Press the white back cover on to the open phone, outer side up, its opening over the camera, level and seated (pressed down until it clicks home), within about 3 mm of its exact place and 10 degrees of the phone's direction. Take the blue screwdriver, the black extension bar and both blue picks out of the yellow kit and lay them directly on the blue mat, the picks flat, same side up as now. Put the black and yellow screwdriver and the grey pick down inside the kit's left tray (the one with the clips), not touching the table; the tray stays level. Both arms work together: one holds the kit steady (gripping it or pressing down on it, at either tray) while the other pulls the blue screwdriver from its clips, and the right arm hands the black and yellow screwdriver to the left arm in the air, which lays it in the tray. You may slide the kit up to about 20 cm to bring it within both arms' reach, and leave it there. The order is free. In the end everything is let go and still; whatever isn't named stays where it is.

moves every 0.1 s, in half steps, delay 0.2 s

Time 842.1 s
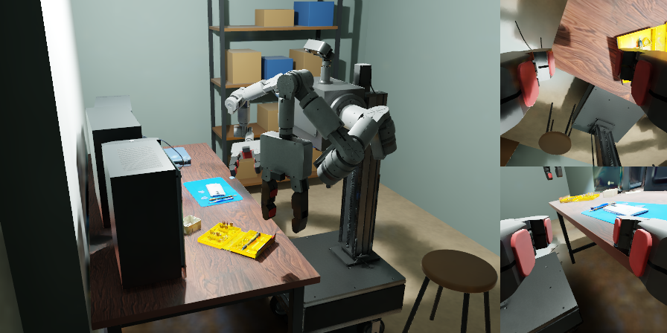C520 R494705788494518402402516509106e488624869 L529671582500600501432499573106e573606559

R500504500
R500504500
R500504500
R500504500
R500504500
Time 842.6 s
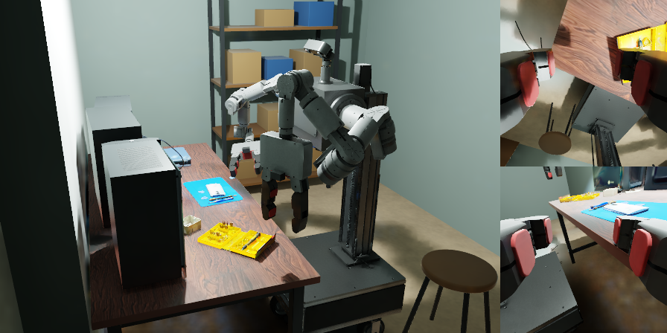C520 R494706788494518402402516509106e488625869 L529671582500600501432499573106e573606559

R500504500
R501504498
R501504498
R500500500
hold
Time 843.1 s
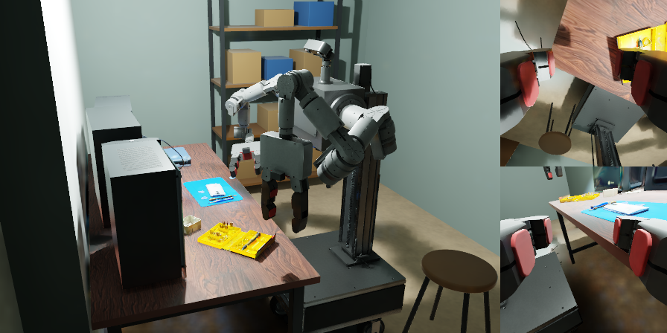C520 R494706788494517402402516509106e488626869 L529671582500600501432499573106e573606559

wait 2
R500502500
hold
R504502500
R506502500
R508502501
R506500502
R506500502
R506502500
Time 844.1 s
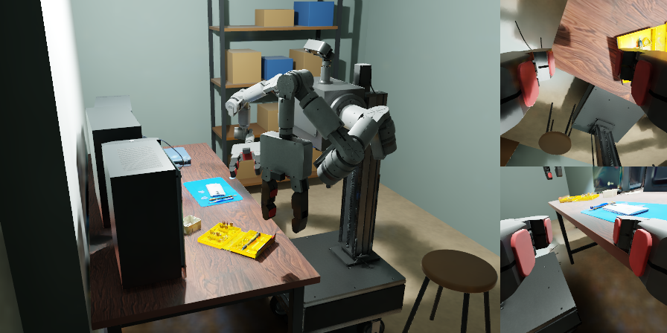C520 R493706788493517402402515509106e489627869 L529671582500600501432499573106e573606559

R506500500
R506500502
R504502501
R504500500
R506500500
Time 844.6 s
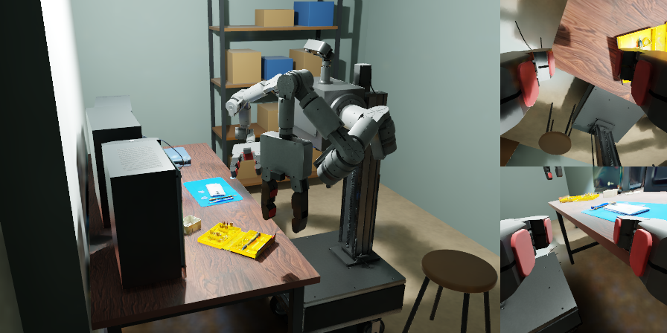C520 R495706788493517402402515510106e489627869 L529671582500600501432499573106e573606559

R506502502
R504500501
R506500500
R506502500
R504502501
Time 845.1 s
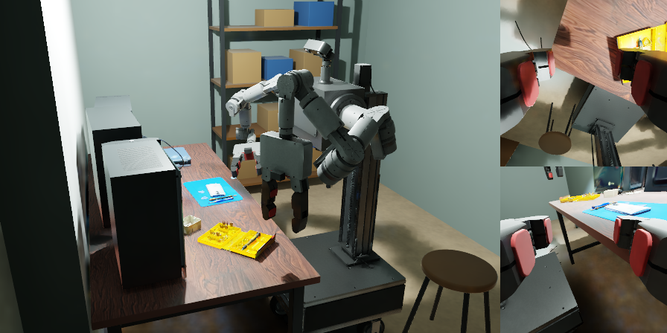C520 R496706788493517402402515510106e489627869 L529671582500600501432499573106e573606559

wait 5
R504500501
R506500502
R506500502
R504498501
R502496501
